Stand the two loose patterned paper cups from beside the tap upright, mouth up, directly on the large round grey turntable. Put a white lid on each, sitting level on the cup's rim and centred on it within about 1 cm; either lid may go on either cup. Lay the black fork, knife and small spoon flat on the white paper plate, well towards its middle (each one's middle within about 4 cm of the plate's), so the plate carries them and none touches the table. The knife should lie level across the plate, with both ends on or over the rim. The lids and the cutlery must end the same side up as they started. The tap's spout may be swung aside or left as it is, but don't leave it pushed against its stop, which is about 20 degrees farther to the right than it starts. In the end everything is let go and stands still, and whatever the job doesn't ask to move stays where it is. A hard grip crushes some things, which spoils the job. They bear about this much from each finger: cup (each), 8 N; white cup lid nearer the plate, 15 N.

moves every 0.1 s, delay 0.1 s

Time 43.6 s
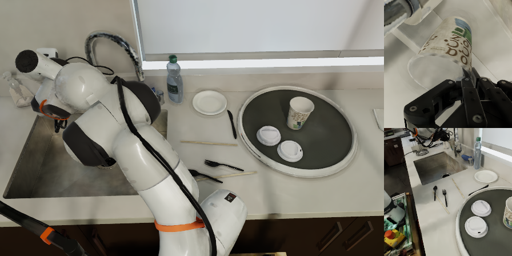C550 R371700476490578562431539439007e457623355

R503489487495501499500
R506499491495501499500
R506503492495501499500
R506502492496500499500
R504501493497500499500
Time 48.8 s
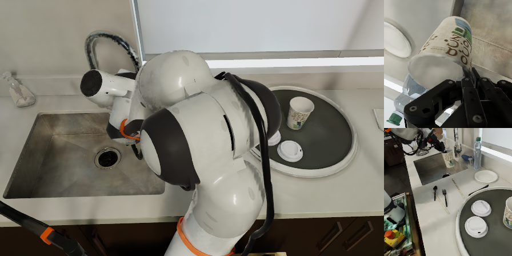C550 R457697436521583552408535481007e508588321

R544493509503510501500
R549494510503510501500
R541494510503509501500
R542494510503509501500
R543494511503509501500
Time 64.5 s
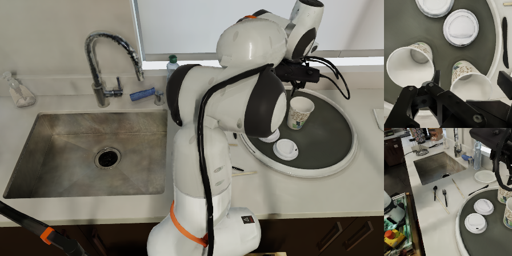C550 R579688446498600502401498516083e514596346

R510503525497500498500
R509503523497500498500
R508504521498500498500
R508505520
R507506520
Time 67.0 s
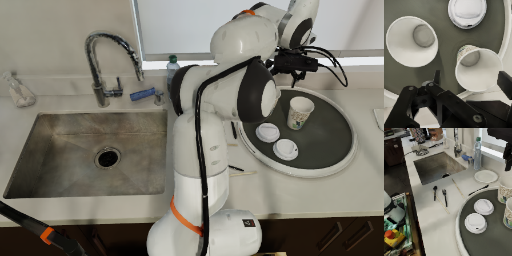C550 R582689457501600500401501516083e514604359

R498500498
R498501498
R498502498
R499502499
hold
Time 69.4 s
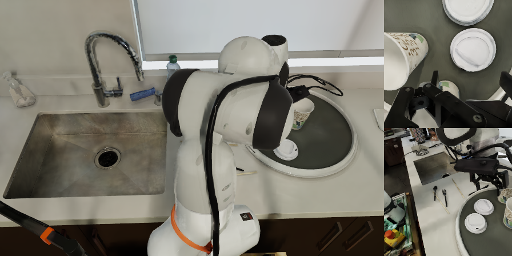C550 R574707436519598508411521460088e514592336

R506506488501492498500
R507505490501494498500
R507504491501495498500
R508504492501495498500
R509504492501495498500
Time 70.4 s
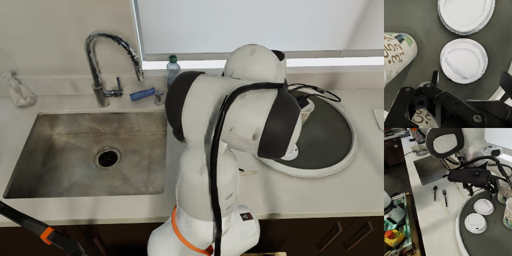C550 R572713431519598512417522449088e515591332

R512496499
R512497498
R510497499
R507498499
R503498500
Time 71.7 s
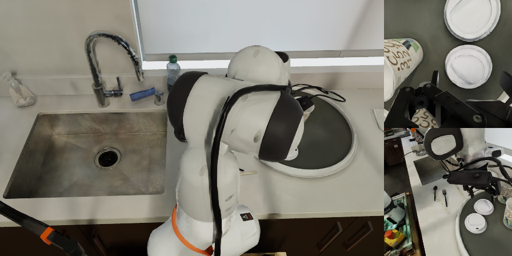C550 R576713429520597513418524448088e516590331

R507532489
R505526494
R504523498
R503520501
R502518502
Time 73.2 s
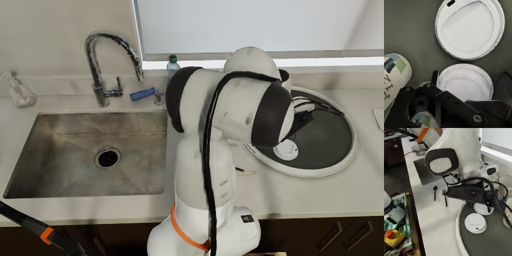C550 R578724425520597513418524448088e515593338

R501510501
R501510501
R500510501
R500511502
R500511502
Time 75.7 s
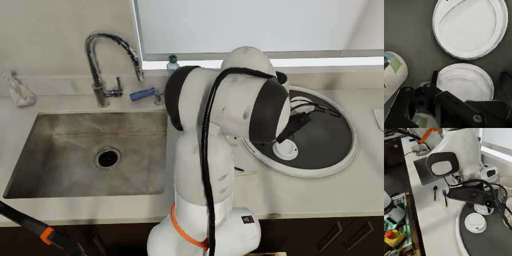C550 R577727427520597514418524448088e514594341

R496498506
R497500505498503500500
R498500504498503500500
R498501504498503500500
R498501504499503500500
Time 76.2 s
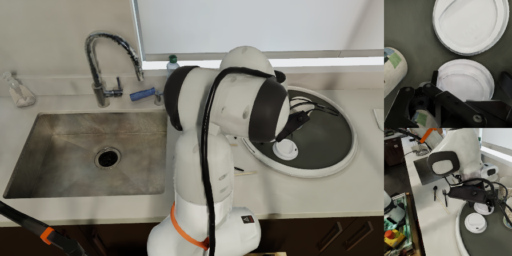C550 R576727428520597514419524447088e514594341

R498500504499503501495
R498499504499503501495
R498500503
R497501501498503501500
R497501501
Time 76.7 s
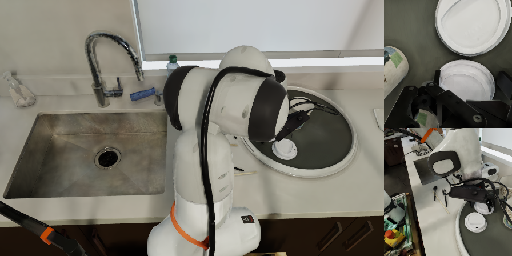C550 R576727428520597514418524448083e514594342

R498501501
R498501501
R498501500
hold
R499501499
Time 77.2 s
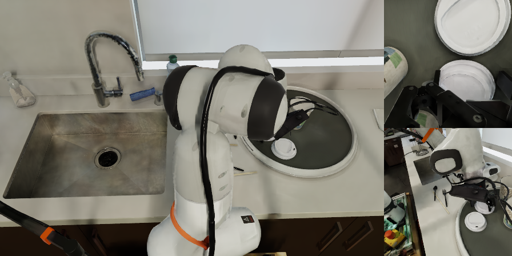C550 R576727429520597512417523449083e513594343

R500501498
R500501498
R500501498
R500501498
hold
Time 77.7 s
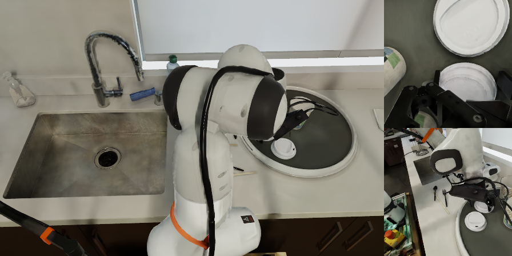C550 R575727429520597511417523449083e513594343

hold
R501500499501499500505
R501500499501499500505
hold
hold
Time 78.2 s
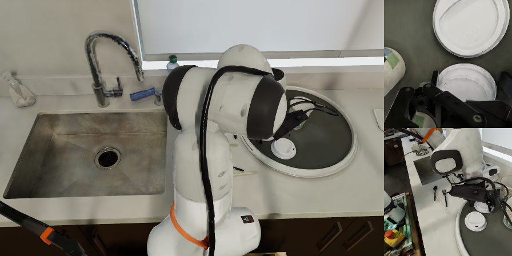C550 R575728428520597511417523449088e513595343

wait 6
R501497500
R501496500
R500496502
R498496504
R499497504
R499497504
R499498503
R499498503
R499498503501500500495
R499498503501500500495
R499499503
hold
hold
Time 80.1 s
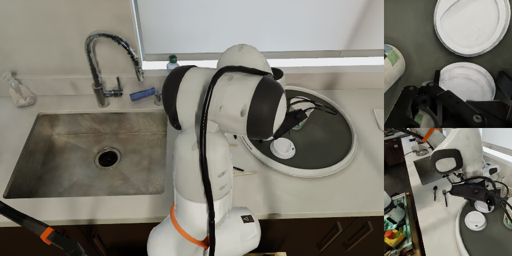C550 R575727429520597511417523448083e513595343

hold
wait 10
R502500500500500499505
R502500500500500499505
hold
hold
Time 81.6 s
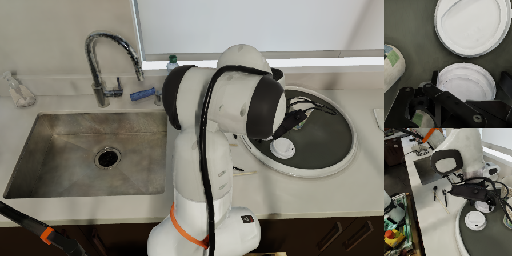C550 R575727429520597512417523449088e513595343

hold
hold
hold
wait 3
R500497499499500502500
R500496499498500504500
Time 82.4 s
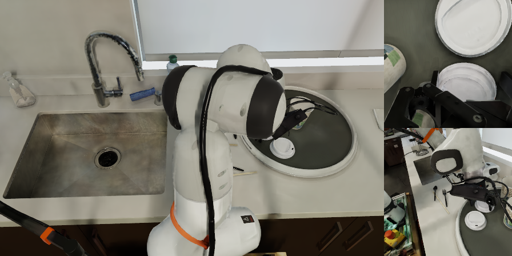C550 R575727429520597512417523449088e513595343

R500496499498500504500
R499496500498499504500
R497496501498499504500
R496497501499498504500
R495497504499498503500
R496498505
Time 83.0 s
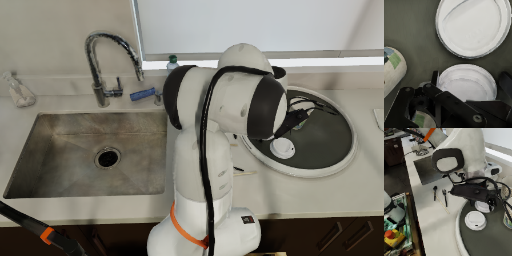C550 R575727429518598510416521449088e513595343

R496499505
R496500505
R498502503
R500503502
R501504500
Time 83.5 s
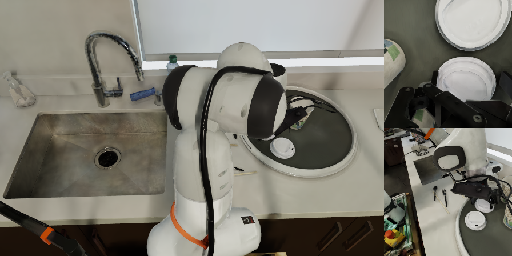C550 R574726431517598511417520448088e513595344

R502504500
R502504500
R502503500
R502503501
R502502501
R501501501
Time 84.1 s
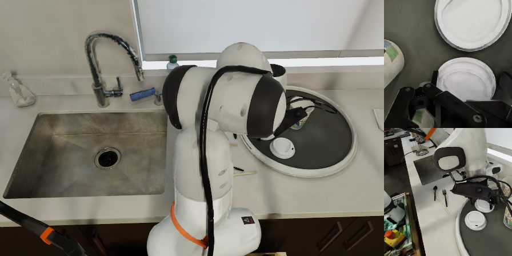C550 R574727431516598510417519448088e513595344

hold
hold
hold
hold
R500500500500500500495
R500500499500500500495
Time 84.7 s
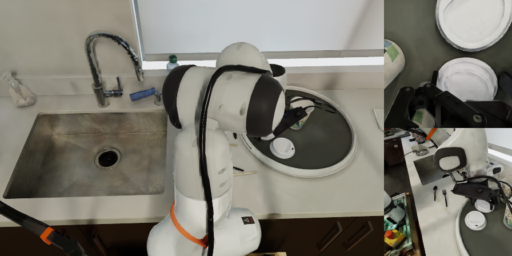C550 R574727431517598510417519448087e513595345

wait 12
R500495499
R500490499
R500472499
R499454499
R498439495
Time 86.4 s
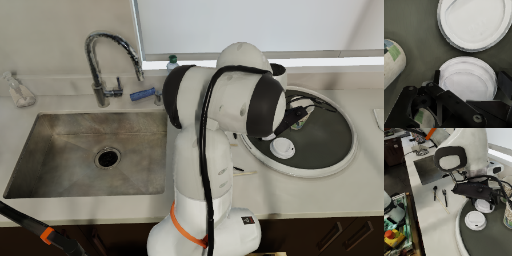C550 R575725431517598509418519447083e513595343

R496430490
R498432498502503501500
R500436507502503502500
R504443523502503501500
R508450534
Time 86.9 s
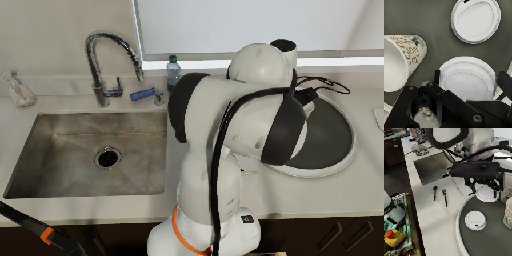C550 R576703431516598511418519447083e517590329

R506468529
R503483521
R501496513
R501502507
R500502506
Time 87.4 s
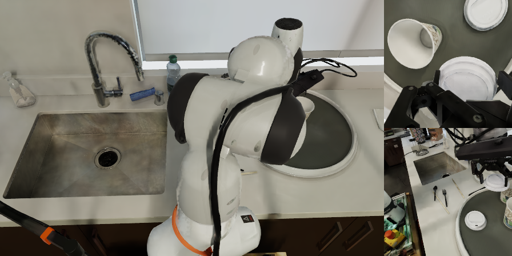C550 R578693438516598512417520448083e516590329

R500500505
R500499505
R501498503
R501499501
hold
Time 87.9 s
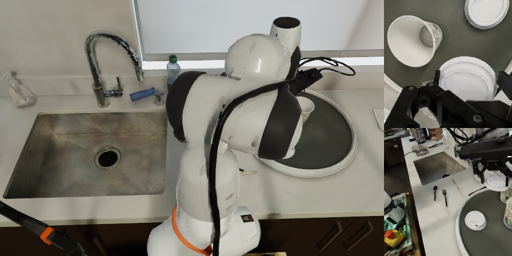C550 R577693440517598511417520448083e516591331

hold
hold
hold
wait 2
R514499500
R529498500
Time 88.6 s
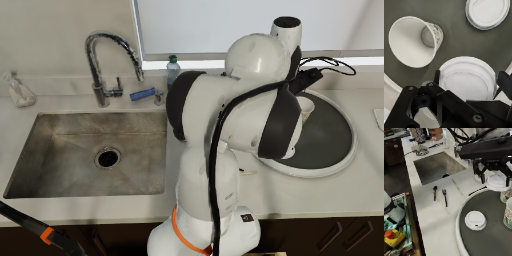C550 R578693439517598510417520449083e516591332

R543498500
R553497500
R551498501
R551502502
R550506503498498499500
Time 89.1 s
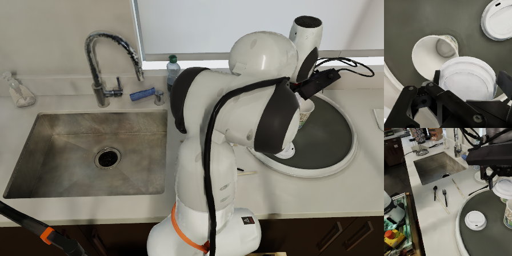C550 R592692439516598512416520450083e517592337

R543508503498498499500
R531510503498498499500
R518512503
R508512504
R504512503
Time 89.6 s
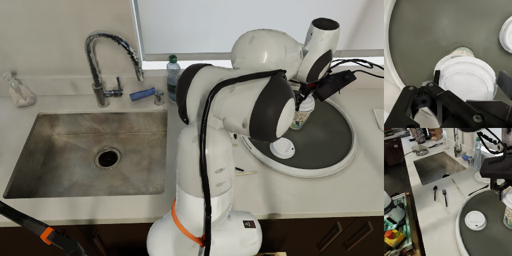C550 R603694439516598510416519449083e518596345

R504510503
R505510503
R506509503
R506509503
R507507503501499499505
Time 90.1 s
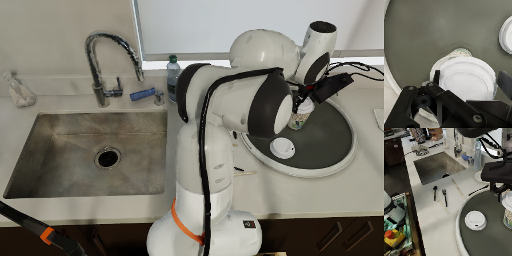C550 R602698439515598509416518449083e517597347

R507505503502499498505
R507503503
R507502503
R506502502
R505502502
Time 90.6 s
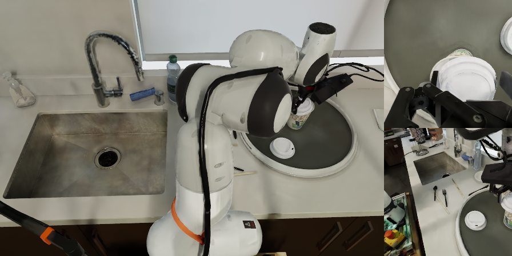C550 R603699439516598509416518449088e518597348

R504502501
R503502500
R501502499
R499502499
R499499499
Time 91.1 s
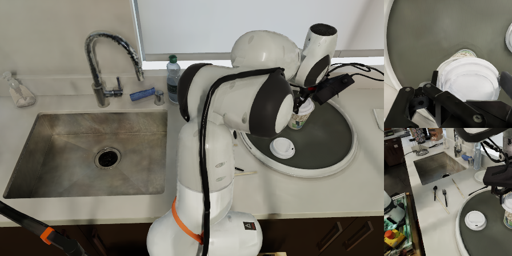C550 R604699440517598510417520449088e518598348

R498496499
R500495500
R502496501
R504496502
R506496503
R508496505
R509496507
R510496509
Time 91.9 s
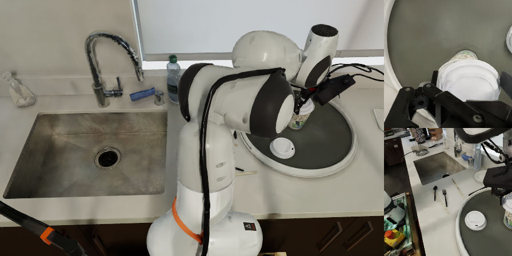C550 R605699439517598511417520448088e519598348

R510497509
R507497508
R505498507
R500490504
R497482501
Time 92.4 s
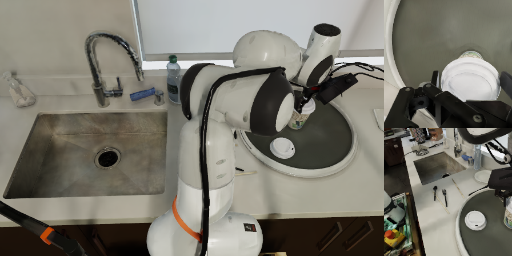C550 R608699441518598511417521448088e519599349

R492471506496500505500
R487461511493500509500
R486463513493500511500
R490471515494501510500
R494483513494501508500
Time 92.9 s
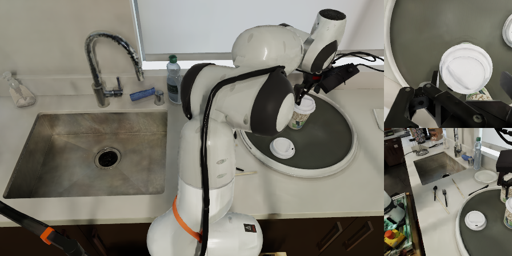C550 R604690443511599508416513447088e520599350

R497493511494501506500
R497496511494500505500
R496496511494500505500
R496493511494500506500
R498493508495500504500
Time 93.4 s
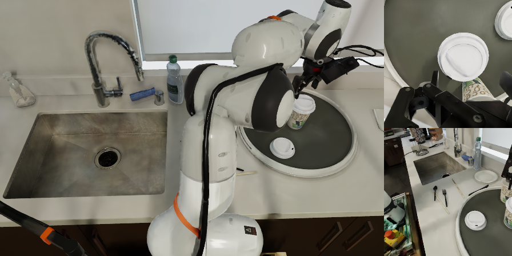C550 R602688446503600503415504447088e521602354

R500493506497500503500
R500494504497500502500
R499494502
R499494502
R499494502
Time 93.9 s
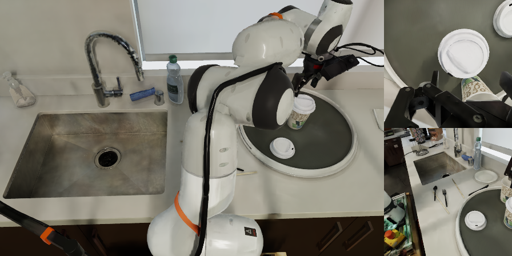C550 R602688448501600501415501447088e523605357

R499495502
R500497501
hold
hold
hold
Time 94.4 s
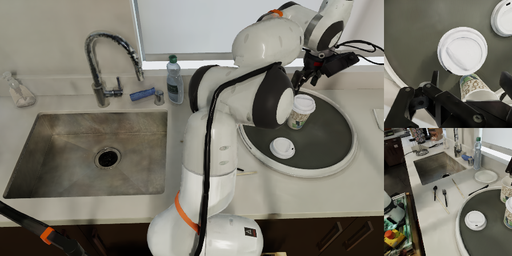C550 R601686449500600499415499447088e523605358

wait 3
R495499485502499498500
R491499471503497496500
R489499468503496496500
R482501458504493496500
R476504452505491496500
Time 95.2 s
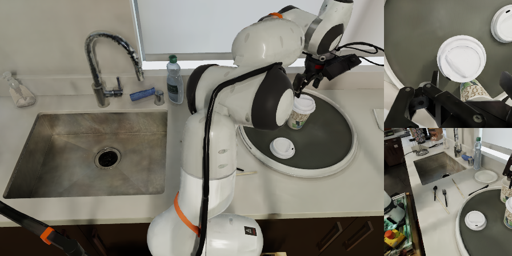C550 R602686444503600500416502446088e522603354

R473508449506490495500
R469518448507488495500
R466525450508486495500
R465530453509485496500
R464536458508484497500
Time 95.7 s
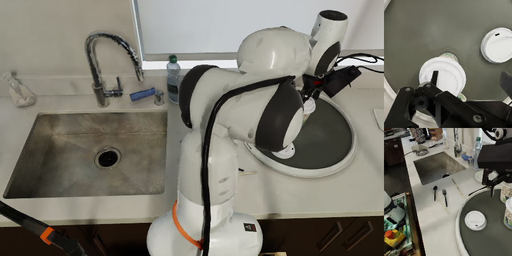C550 R600690430511599504422511438088e519593338

R463538462508484497500
R465537467508484498500
R469528476507487498500
R472524480505488499500
R475520484505489500500
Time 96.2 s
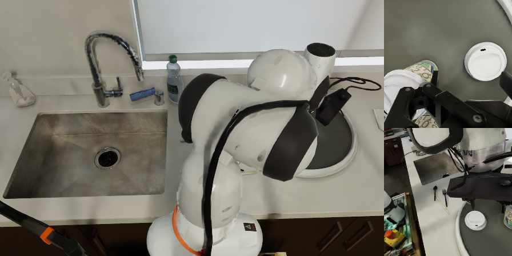C550 R594702418514598511431517429088e520589324

R478519487504490500500
R480518488504491500500
R481516490504492500500
R481513491503492500500
R481511493503493500500
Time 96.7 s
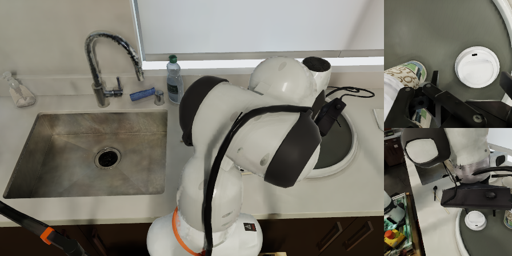C550 R591708414514598513436518425088e520589322

R482510493504493500500
R482510494504493500500
R482510493504493500500
R483507495503494501500
R483505496503495501500
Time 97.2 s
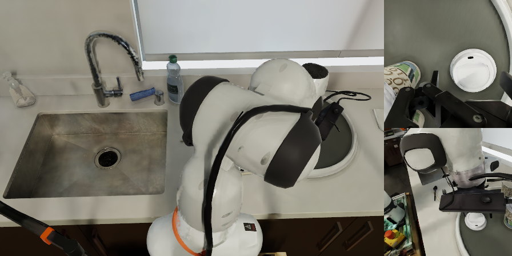C550 R591711412514598513439519423088e520589322

R484503498504496501500
R484502498504496501500
R484502498504496501500
R483502498504496501500
R484502498503497501500
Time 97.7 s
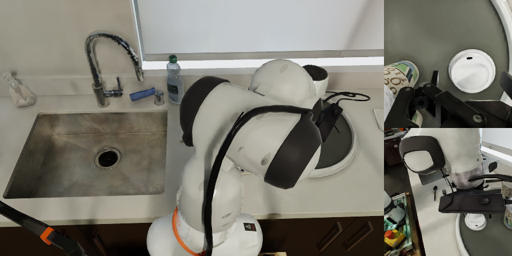C550 R590712412514598514440520422088e520589321

R488502498502498501500
R493501498
hold
R502500499
R504500500
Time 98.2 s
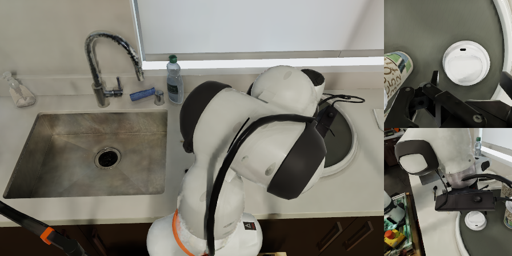C550 R586712411512598517442521421088e521589318

R503500501
R503500501
R503500501
R503500501
R503500502
R503500502
R503500502
R502501501
R502501501
